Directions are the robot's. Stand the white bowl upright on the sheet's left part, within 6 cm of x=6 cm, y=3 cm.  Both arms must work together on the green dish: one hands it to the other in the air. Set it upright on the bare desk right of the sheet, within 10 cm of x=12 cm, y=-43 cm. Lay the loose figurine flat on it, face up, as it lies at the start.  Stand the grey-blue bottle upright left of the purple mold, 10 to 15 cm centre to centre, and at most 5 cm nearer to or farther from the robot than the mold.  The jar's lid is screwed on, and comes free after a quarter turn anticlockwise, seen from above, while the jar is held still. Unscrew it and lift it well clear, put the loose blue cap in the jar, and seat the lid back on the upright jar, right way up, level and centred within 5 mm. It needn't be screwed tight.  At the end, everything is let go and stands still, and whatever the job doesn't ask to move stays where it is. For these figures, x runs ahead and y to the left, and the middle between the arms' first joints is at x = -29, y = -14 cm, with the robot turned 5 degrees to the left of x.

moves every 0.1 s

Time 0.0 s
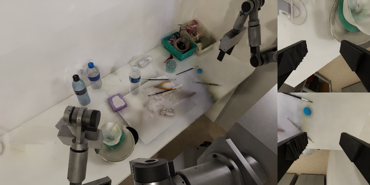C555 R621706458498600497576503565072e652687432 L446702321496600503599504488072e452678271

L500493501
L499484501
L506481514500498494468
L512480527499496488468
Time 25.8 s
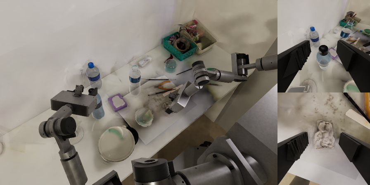C555 R542735391469594516548501587069e623689408 L444675377518550585598500479057e461687271

R498507501500499500472
R500502501500499500472e499498505
R500500501500500500492e499498505
R500500501500500500493
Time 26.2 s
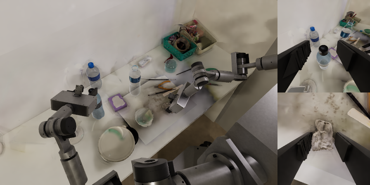C555 R541736392469594516547501588049e624689409 L444675377518550585598500479057e461687271

R500500500500500500493
hold
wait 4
R500500500500500500514
R500500500500500500508
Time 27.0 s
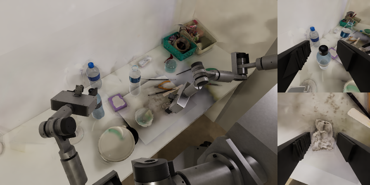C555 R541736392469594516547501588059e624689409 L444675377518550585598500479057e461687271

hold
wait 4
R500502500
R500504500
R501503500500500500482
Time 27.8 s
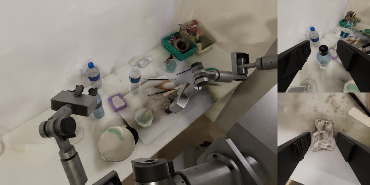C555 R541737392469594516547501588053e624689409 L444675377518550585598500479057e461687271

R500501500500500500482
R500500500500500500491
R500500500500500500491
R500500500500500500491
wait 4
R500491500
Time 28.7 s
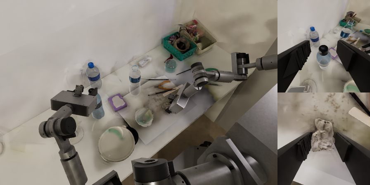C555 R542737392469594516547501588049e624689410 L444675377518550585598500479057e461687271

R500482500
R511476512501509500490
R523472524501518500490
R534483535502525500490
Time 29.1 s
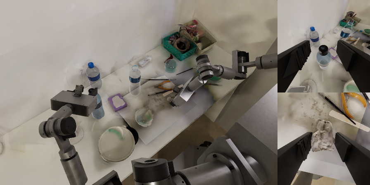C555 R549727399473594523563499577049e624689411 L444675377518550585598500479057e461687271

R540493542503530501490
R544496542503532501490
R544497542502532500490
R544497540502532500490e517504510
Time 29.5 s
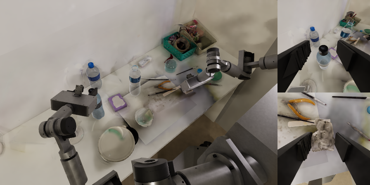C555 R568725417488592537593497537049e632692414 L444675377518550585598500479057e461687271

R544498538501532501490
R544499535500531501490
R545501534500532501490
R544501532499532501490
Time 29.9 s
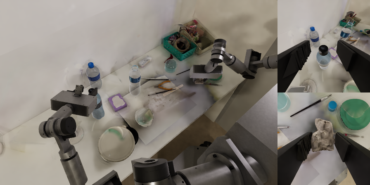C555 R588725433505592538599499488049e640693417 L444675377518550585598500479057e461687271

R545501530498532501490
R544502529498532502490
R544502528498532502490
R535509522499525502490
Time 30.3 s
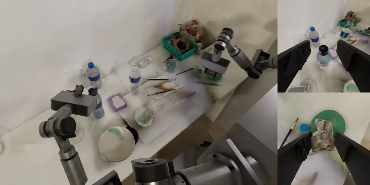C555 R606726445519593530583501444049e648694419 L444675377518550585598500479057e461687271

R525517517499518501490
R514518508499509500490
R503516501e506505488
R501509499499500500514e501503491
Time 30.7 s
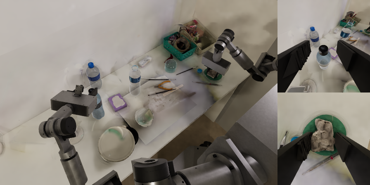C555 R611732449522594527575502434054e653696416 L444675377518550585598500479057e461687271

R501503498499500500513
hold
hold
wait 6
R497491498
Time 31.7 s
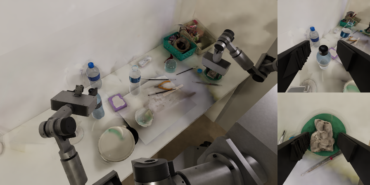C555 R611732448522594526575500434062e652696416 L444675377518550585598500479057e461687271

R495483495
R483476494504491499500
R473471494507483498500
R464475496511476498500
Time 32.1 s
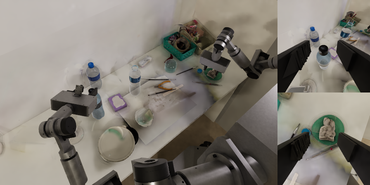C555 R603722446519591537586503449062e646694419 L444675377518550585598500479057e461687271

R459480496513471498500
R459487496514470497511
R459492498515470498511
R459498500517472499500
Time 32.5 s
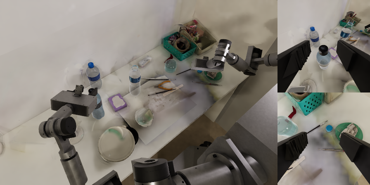C555 R585717445499580560600507493073e642692422 L444675377518550585598500479057e461687271

R459504500518473500500
R458509501519473501500
R459514503520474501500
R464517506518478501500
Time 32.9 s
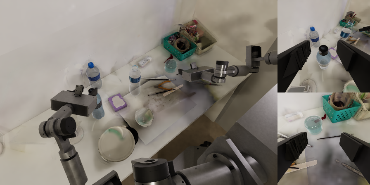C555 R565721446468559575593505535073e646692425 L444675377518550585598500479057e461687271

R467517508516480501500
R478515512509489500500
R490512515502498499500e502500501
R495506509e502501499
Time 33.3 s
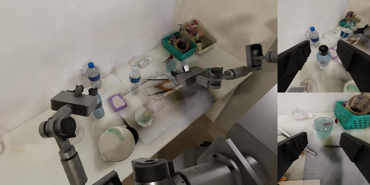C555 R556727451458550576587501549073e649692428 L444675377518550585598500479057e461687271

R499501502
hold
hold
R495505505
R491510510
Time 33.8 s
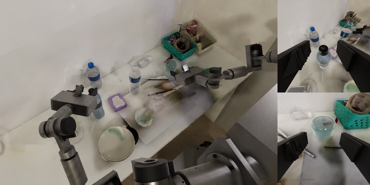C555 R555729453458550576588500548073e649692428 L444675377518550585598500479057e461687271

R491512515
R490511517
R492510515
R494509514
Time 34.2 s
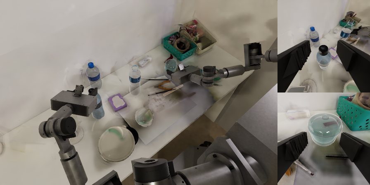C555 R551733459458550575587501548073e647691429 L444675377518550585598500479057e461687271

R497505508501500500460
R500500502500500500460
R500500500500500500460
R500500500500500500460
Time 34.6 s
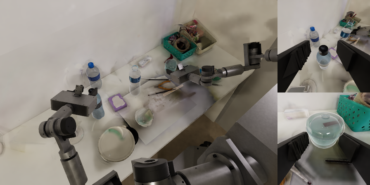C555 R551734460458550576587501549067e647690430 L444675377518550585598500479057e461687271

R500500499500500500460
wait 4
R500491500 L508500502498503502500
R499482499 L516501503497505504500
R498481479500494500490 L531501505494510507500
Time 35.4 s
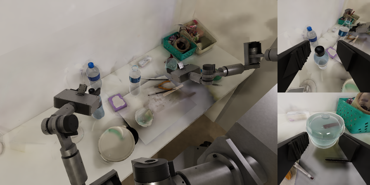C555 R551730458457550575587500550067e647690430 L450675377521554582596503473057e460685274

R497483459500489500490 L544503507490514509500
R496491447500487501490 L552505510489517511500
R495499438500484501490 L557507510489519513500
R496501436500483499490 L558510510488519513474
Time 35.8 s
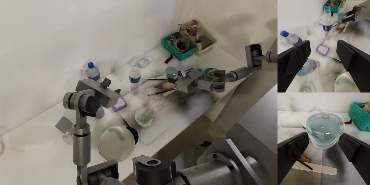C555 R549726435442550564574500567067e649692428 L473678381529571564584512448048e456678287

R497501436500484499490 L558513510488518513474
R496500435500484500490e506510481 L558516509489518513492
R496500435500483500490e507510480 L558518508488519513500
R497501436499484500490 L556521507488518513500
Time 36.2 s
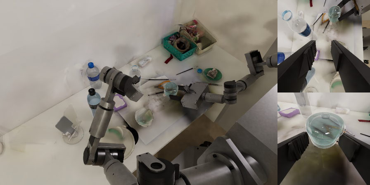C555 R547727407428550547555500584067e651696421 L498687385528587540564515424032e462671306

R497501437499484500490 L556524507489518513500
R497509451500487500490 L554528506489518513500
R498517467500491500490e512508481 L552529505489517513500
R499518484500496500490e518509481 L551531504489516513500
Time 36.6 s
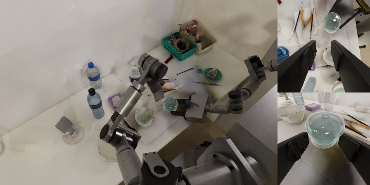C555 R546731387420550533539500592067e652698415 L521699387517597518539510408032e476665322

R502519497 L551533504489516512500
R501510500 L545532503490515511500
R501502500 L538528502492513510500e537479523
Re510504490 L527520501494509507500e524479517
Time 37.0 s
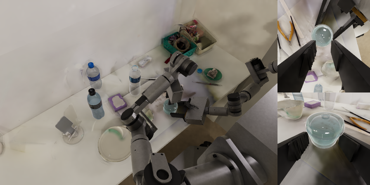C555 R545734387420550533539500592067e655699412 L539713388504600501518501402032e493658333

Re512504487 L516512501497506505500
R501502500 L508506500499503503500
L502501500
hold
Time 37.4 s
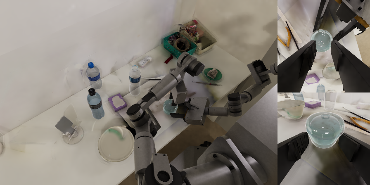C555 R545734387420550534539501592067e657700410 L543715388501600500514500401032e497655335

hold
hold
hold
hold
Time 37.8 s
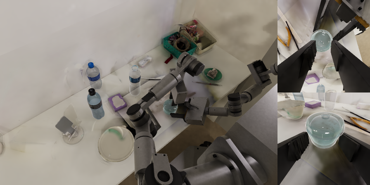C555 R545734387420549534539501592067e657700410 L543715388501600500514500401032e497655335

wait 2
L499505502
L498510503
L496515503
L495519504e494495501
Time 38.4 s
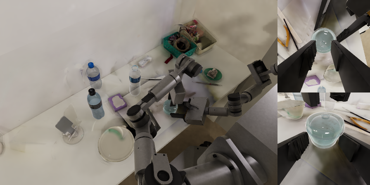C555 R545734387420549534539501592067e658700410 L542720390501600500514500401032e497656335

L497516502e493492502
L497512501
L499507501
L500504500
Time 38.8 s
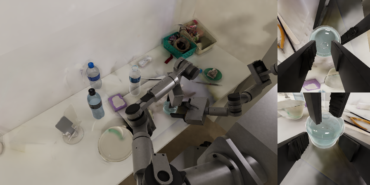C555 R545734387420549534539501592067e658700410 L541724390501600500514500401032e496655335

L500502500500499500469e497494502
L500500500500500500469e497493503
L498500501500500500486
L499500500500500500487
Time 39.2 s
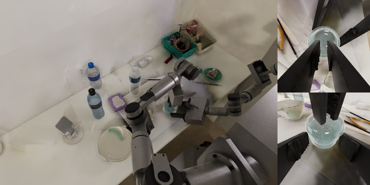C555 R545734387420550534539500592067e658700410 L541724390501600500514500401015e495653336

L500500500500500500487
hold
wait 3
L500500500500495500490
L500500500500491500490
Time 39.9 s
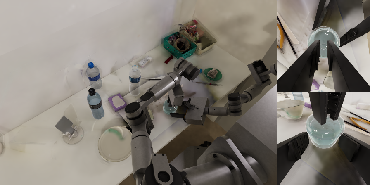C555 R545734387420550534539500592067e658700410 L541724390501600500518500402015e495653336

L500500500500483500490
L500500500500476500490e498495502
L500500500500470500490e497494502
L498499500500467500490
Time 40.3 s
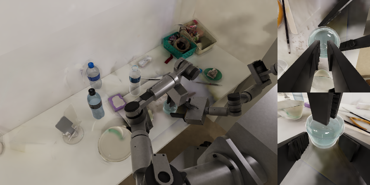C555 R545734387420550534539501592067e658700410 L541724390501600500556500417015e495653336

L500499500500467500490
L501500500500466500490
L501500500500467500490
L500500500500467500490e498495502
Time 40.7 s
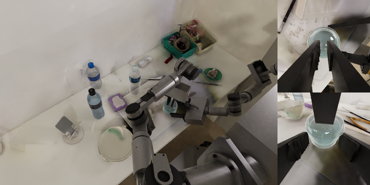C555 R545734387420550534539501592067e658700410 L540724390501600500590500457015e496654335

L501500500500467499490e496494502
L500499500500467500490
L500499500500471500490
L500500500500475500490
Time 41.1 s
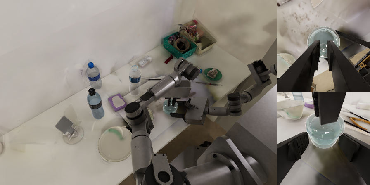C555 R545734387420549534539501592067e658700410 L540724390501600500600499504015e495653336

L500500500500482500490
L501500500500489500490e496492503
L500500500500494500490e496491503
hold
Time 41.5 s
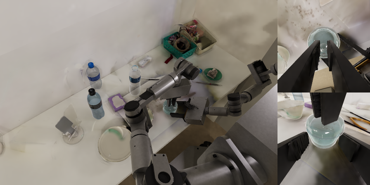C555 R545734387420549534539501592067e658700410 L540724390501600500598499520015e494651336

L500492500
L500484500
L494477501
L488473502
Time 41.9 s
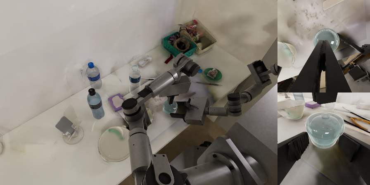C555 R545734387420550533539501592067e657700409 L538717390500600500598500520000e492649337

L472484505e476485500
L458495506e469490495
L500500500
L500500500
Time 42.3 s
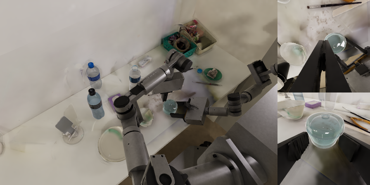C555 R545734387420550533539501592067e657700409 L530714391500600500598500520000e486645337

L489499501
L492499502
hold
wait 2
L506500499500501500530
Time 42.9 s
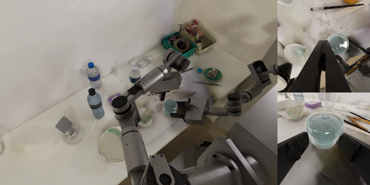C555 R545734387420550533539501592067e657700409 L528714392500600500598500520010e485645336

L512501498500502500530
L520502497500503500510
L526501497500504500500
L522501498500503500500
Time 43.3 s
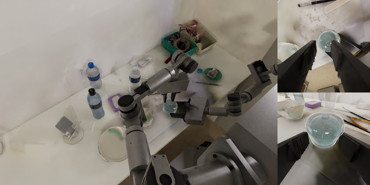C555 R545734387420550533539501592067e657700409 L537715390500600500599500515031e490645338

L515501498500502500500
L508501498e502493503
L502500500e498492502
L498499501
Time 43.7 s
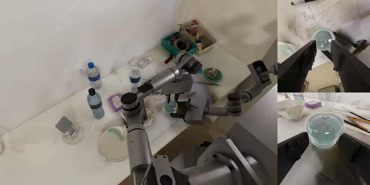C555 R545734387420550533539501592067e657700409 L540715390501600500599499514031e492644339

hold
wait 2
L500510500
L500520499
L500523499
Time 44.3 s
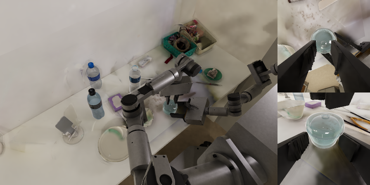C555 R545734387420550533539501592067e657700409 L540720390501600500599499514031e492645338

L500522499
L500512499
L499504499e497494502
L500502500e497492502
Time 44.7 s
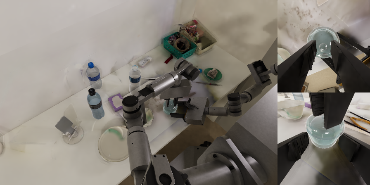C555 R545734387420550534539501592067e657700409 L540724390501600500599499514031e493646338

L498501500
L499501500500500500470
L500501500500500500470
L499500500500500500487
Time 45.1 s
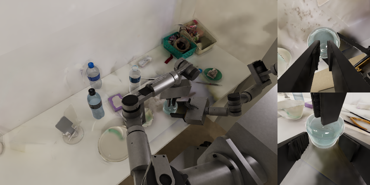C555 R545734387420550534539501592067e658700409 L540724390500600500599499514015e492646338

L500497500500500500487
L500499500500500500487
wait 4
L500498500
L500496500
L500498500
hold
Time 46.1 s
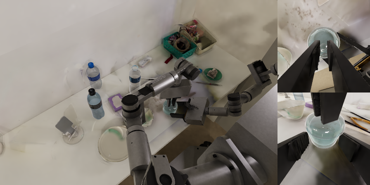C555 R545734387420550533539501592067e658700409 L540724390500600500599500514015e492645338

hold
hold
L500498500
L500496500
L500497500
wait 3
L500493500
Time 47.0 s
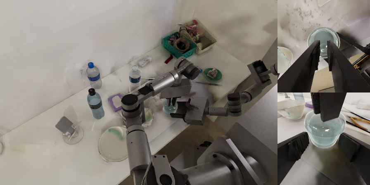C555 R545734387420550533539501592067e657700409 L540722390500600500599500514015e492644338

L500485500
L491481502
L484480503
L470488504
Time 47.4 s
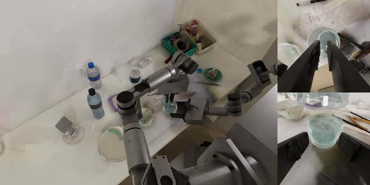C555 R545734387420550533539501592067e657700409 L535715390500600500599500514015e487641338

L457497506
L453500505
L453499505
L456499505
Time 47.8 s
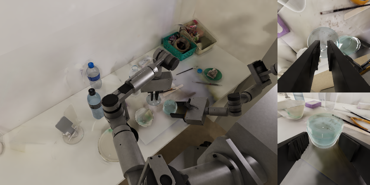C555 R545734387420550533539501592067e657700409 L515714393500600500599500513015e476640334

L457499505
L468500504
L478500503
L490500501
